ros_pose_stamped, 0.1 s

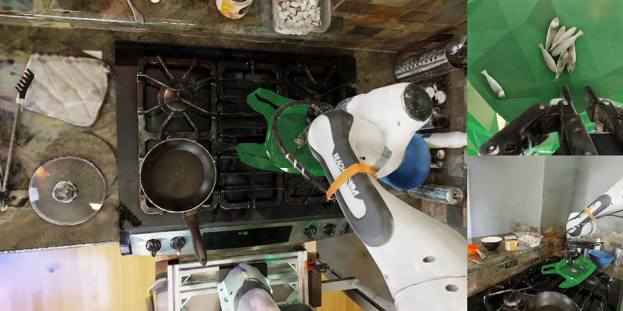R 535 -180 85, -1 0 -100, 69 72 0, 20. Camera 452 209 770, -1 -21 -98, 0 -98 21
pose: {position: {x: 0.5345, y: -0.1800, z: 0.0847}, orientation: {x: -0.371, y: -0.929, z: 0.001, w: 0.003}}
gripper: {position: 0.0196}

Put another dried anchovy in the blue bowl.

pose: {position: {x: 0.5357, y: -0.1830, z: 0.0747}, orientation: {x: -0.367, y: -0.930, z: 0.000, w: 0.002}}
